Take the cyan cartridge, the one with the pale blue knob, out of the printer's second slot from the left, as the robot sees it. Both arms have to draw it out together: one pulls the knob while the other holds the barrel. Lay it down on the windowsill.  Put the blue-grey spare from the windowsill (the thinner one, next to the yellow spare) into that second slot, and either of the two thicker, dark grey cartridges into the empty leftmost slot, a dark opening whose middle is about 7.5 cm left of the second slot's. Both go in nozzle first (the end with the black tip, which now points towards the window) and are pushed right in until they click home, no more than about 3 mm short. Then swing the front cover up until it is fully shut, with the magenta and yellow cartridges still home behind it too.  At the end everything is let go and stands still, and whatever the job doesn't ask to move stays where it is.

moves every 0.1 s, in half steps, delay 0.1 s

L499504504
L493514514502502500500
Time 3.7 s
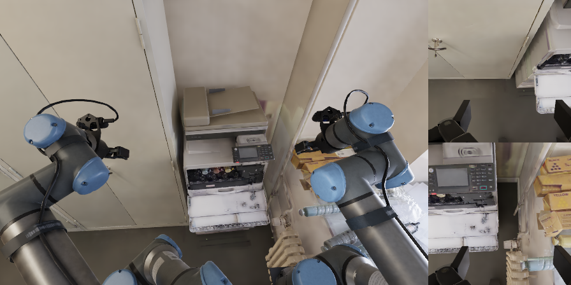C546 R590644374498589545600499506088 L410643366500588548600497505088

L487530530502504500500
L483548546504508501500
L483564556506510500500
L485578564508510500500
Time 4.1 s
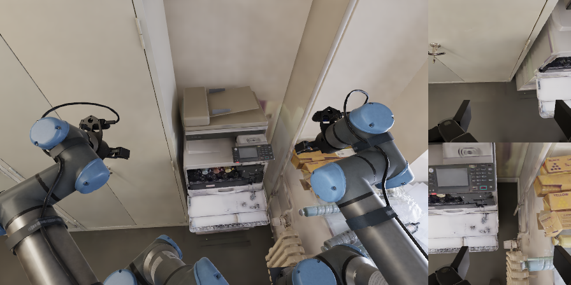C546 R590644374498589545600499506088 L407651373502587550600497501088

L491592568508512500500
L498604571508514500500
L507612566508516500500
L517618560510516499500
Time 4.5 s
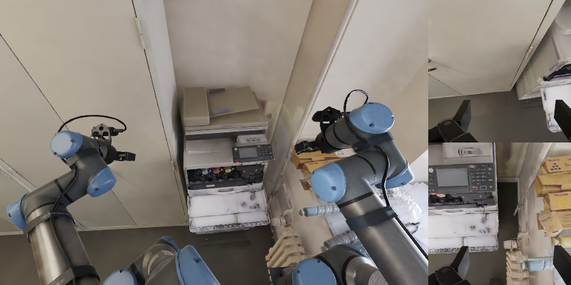C546 R590644374498589545600499506088 L406669386506584554600497492088

L531620550510516499500
L541620539510516499500
L551614528510516499500
L556608517510516499500
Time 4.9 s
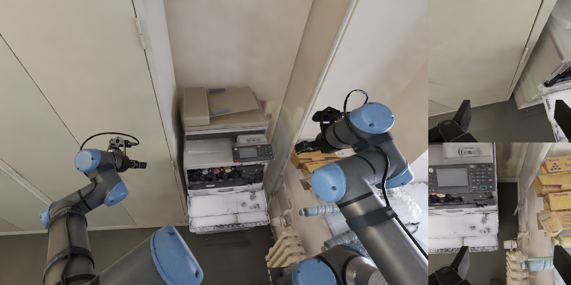C546 R590644374498589545600499506088 L413691394512580559598498482088

L562598507510514499500
L563586496508514500500
L562574490508512500500
L555560488506512500500
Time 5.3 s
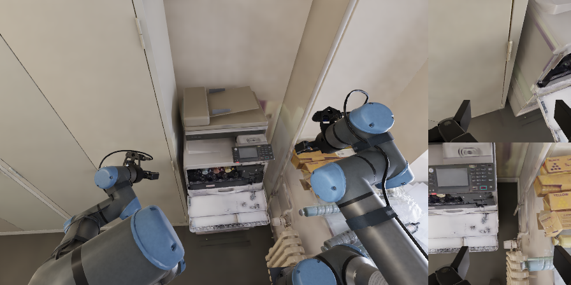C546 R590644374498589545600499506088 L424708394518576562596499473088

L546546486506508499500
L534532489504506499500
L523518492
L512508497
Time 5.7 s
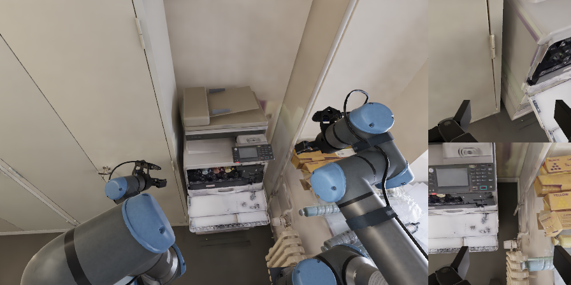C546 R590644374498589545600499506088 L431715392521574564595500469088

L504502499
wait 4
R507508502498504500500
R527532510494514501500
R560566516490528502500
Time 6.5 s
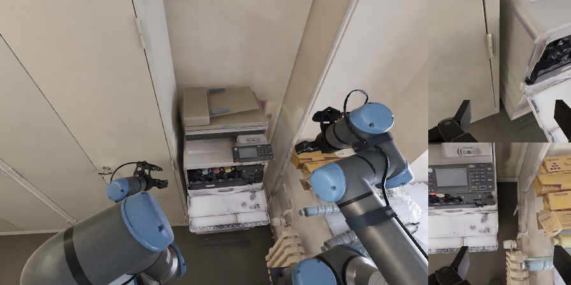C546 R593648375500590543600500501088 L431715391521574564595500469088

R593600517485542504500
R624628507479554507500
R648652489476562510500
R666670461476570510500
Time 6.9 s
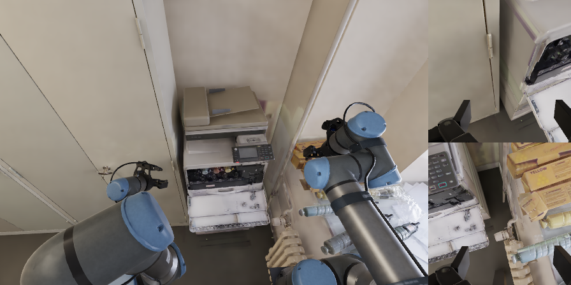C546 R616672375508595529594503466088 L431715391521574564595500469088

R672680429474574513500
R664680400475576515500
R647674373478574518500
R621660359482570517500
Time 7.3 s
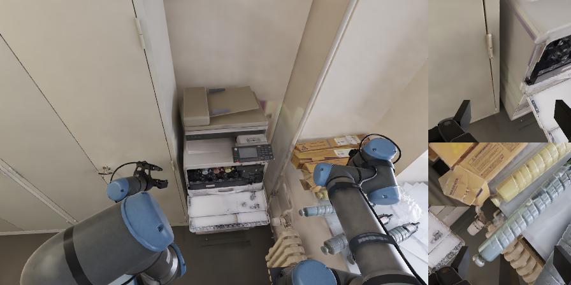C546 R643701360509599512572502430088 L431715391521574564595500469088

R593640356484564517500
R565616370487554514500
R541586396490540511500
R520552435494526508500
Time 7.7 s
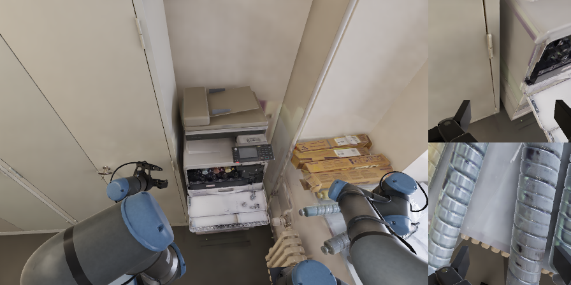C546 R657725334501600501541500409088 L431715391521574564595500469088

R507522471497512505500
R500506494
hold
hold
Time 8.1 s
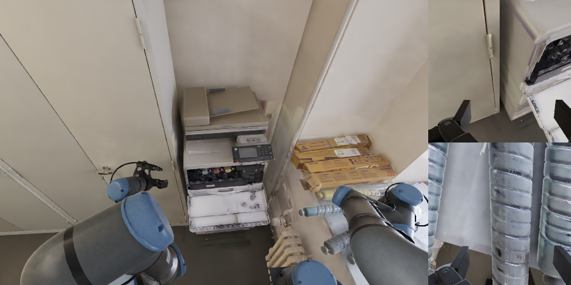C546 R658726332500600500538500407088 L431715391521574564595500469088

hold
R500512500500498500478
R500524500500498500478
R500534500500498500479
R502532500
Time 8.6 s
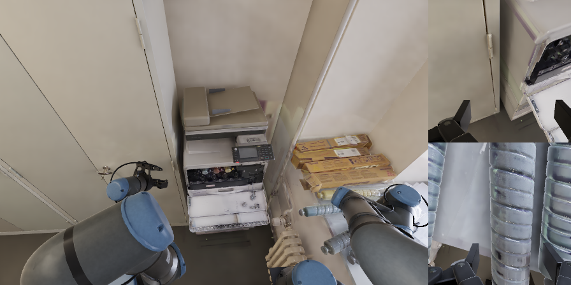C546 R658730332500600500538500408065 L431715391521574564595500469088

R502532500
R501532498
R500534498
R500528498
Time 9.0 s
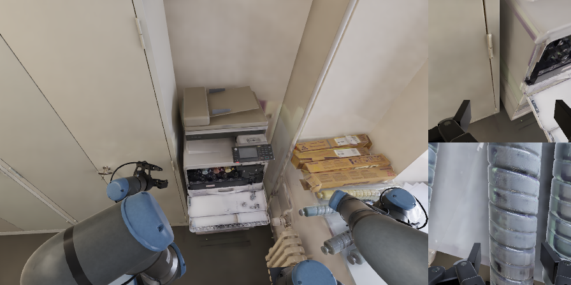C546 R658736332500600500539500408065 L431715391521574564595500469088

R499516504
R498504507
R497500511
R497498511500502500500
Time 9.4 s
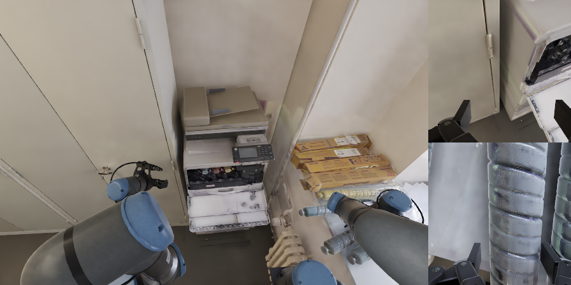C546 R657738332500600500539500408065 L431715391521574564595500469088

R498498509
R499498504
R502500500
R503502497
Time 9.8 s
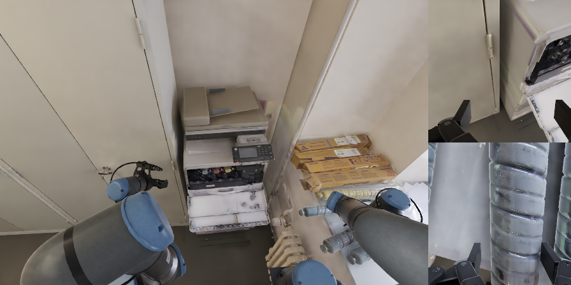C546 R657738333500600500538500407065 L431715391521574564595500469088

R504504493
R504504491
R502504493
hold
R500508500
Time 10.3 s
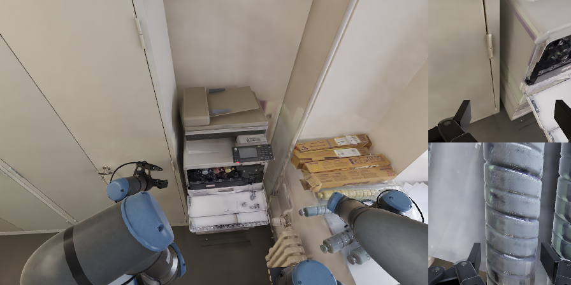C546 R658738332500600500538500407065 L431715391521574564595500469088

R500514500
R500520498
R500520498
R500518498
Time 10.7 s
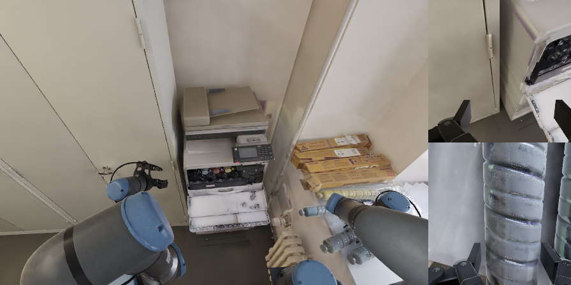C546 R658741332500600500538500407065 L431715391521574564595500469088

R500518500
R500512500
R500506500
R500502498500500500460
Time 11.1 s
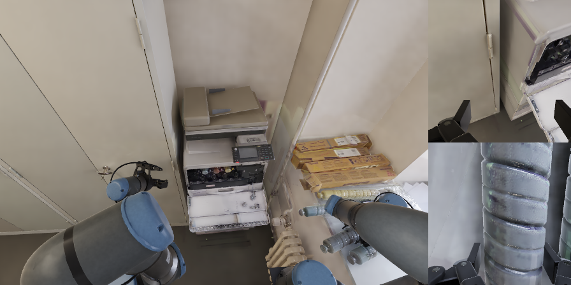C546 R658743332500600500538500407065 L431715391521574564595500469088

R500502498500500500460
R500500498500500500460
R499494496500500500460
R500498500500500500460
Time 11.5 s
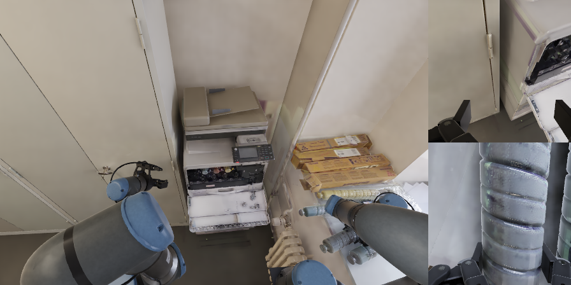C546 R658743332500600500538500407059 L431715391521574564595500469088

R500496500500500500460
hold
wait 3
R502486500
R500474500
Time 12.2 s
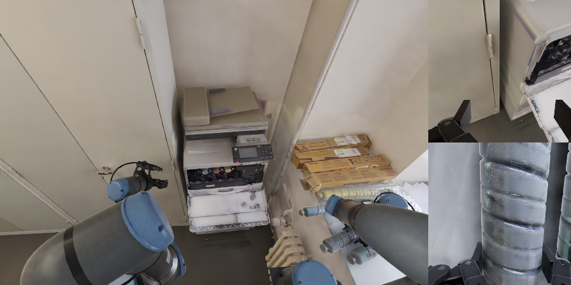C546 R657743332499600499538500407059 L431715391521574564595500469088

R500466500
R500466502
R500466502
R502466501
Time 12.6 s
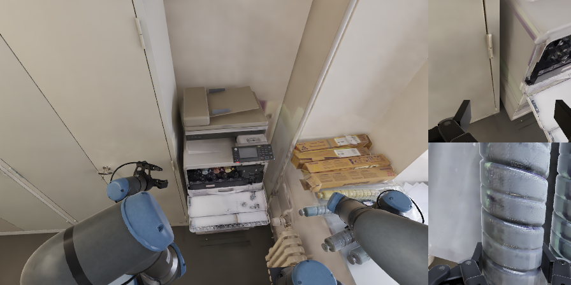C546 R658737332499600499538500407059 L431715391521574564595500469088

R500474500
R500474500
R500472500
R502466501
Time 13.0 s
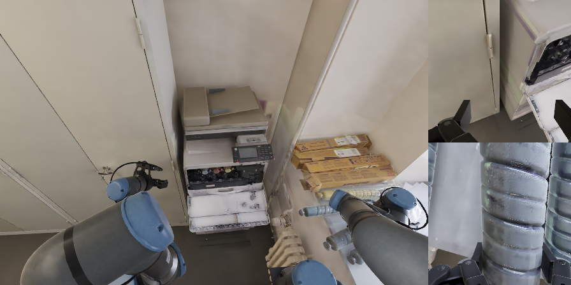C546 R657732331499600499538500407059 L431715391521574564595500469088

R502466501
R500464502
R500464500
R500474500
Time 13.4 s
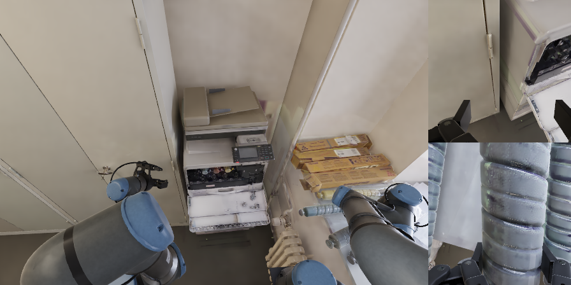C546 R658725332499600499538500407059 L431715391521574564595500469088

R500486500
hold
hold
hold
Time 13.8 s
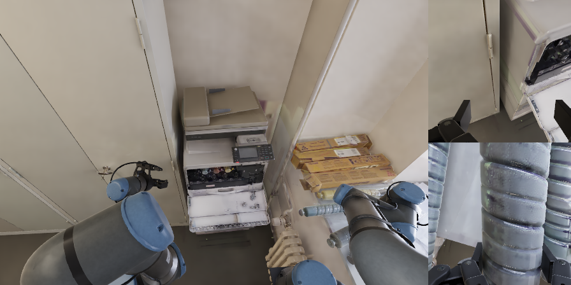C546 R658724332500600499538500407059 L431715391521574564595500469088

hold
R493494512
R472478544
R437458584
R403440612502498500490
R376430619502496500490
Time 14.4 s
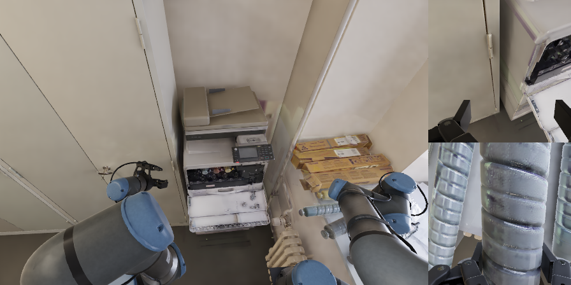C546 R648718344500600500538500407059 L431715391521574564595500469088

R361424608
R361428587500496500490
R382440562
R422462535
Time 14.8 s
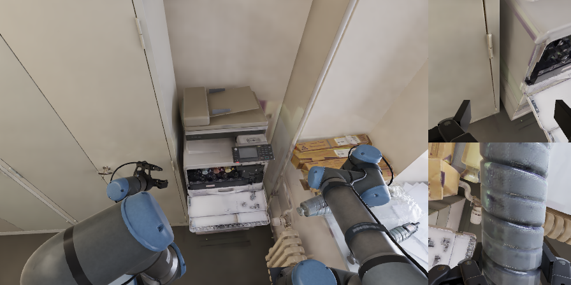C546 R621704362500600500540500409059 L431715391521574564595500469088

R467484515
R492496502
hold
hold
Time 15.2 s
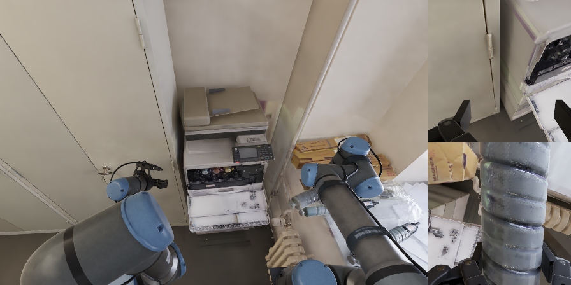C546 R619702363500600500540500409059 L431715391521574564595500469088

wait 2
R495502503500498498490
R474506511500494500490
R444510523500490500490
R412516529498486500490
R384522532498482500490
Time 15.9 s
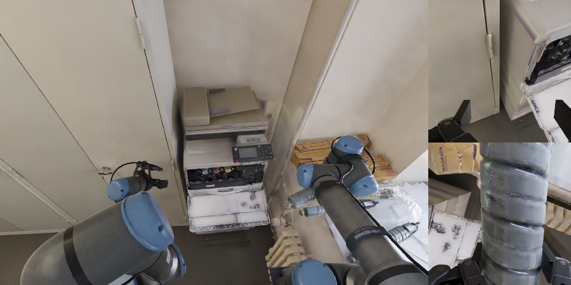C546 R607704368500600500547500412059 L431715391521574564595500469088

R361526530500476500490
R340530521500474500490
R324530508500472500490
R316532490498470500490
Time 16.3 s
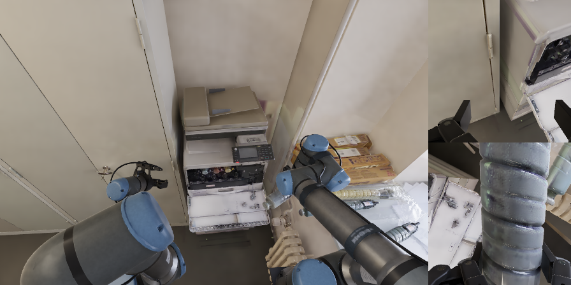C546 R582708371500600500559500419059 L431715391521574564595500469088

R313532472500468500490
R314534451500468498490
R324532436500470498490
R339530422498472500490
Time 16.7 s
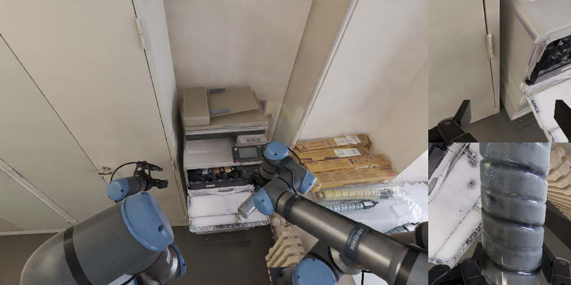C546 R547714364500600500574500433059 L431715391521574564595500469088

R358528415498472500490
R378526410500474500490
R399524414500478498490
R423520425500482500490
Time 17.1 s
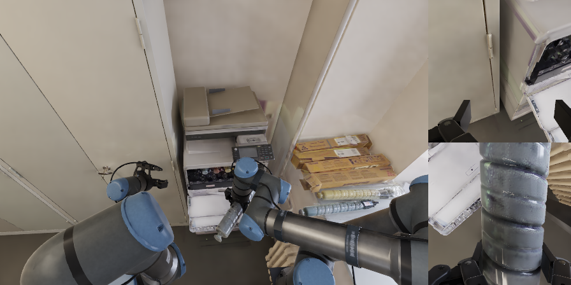C546 R523718348500600500584500446059 L431715391521574564595500469088

R446514442500486500490
R470510462500492500490
R489506482
R499504496
